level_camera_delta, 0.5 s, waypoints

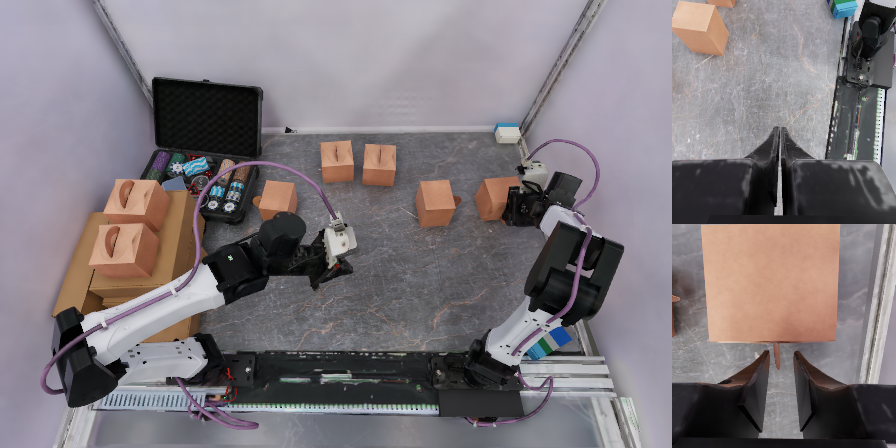R 451 889 533, -7 73 68, 100 1 8, 26. L 10 713 303, 87 46 19, 21 0 -98, 0. Camera 952, -2 87 50, 100 2 0

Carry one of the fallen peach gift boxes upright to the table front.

R498511504499500500474 L499501499500499500500
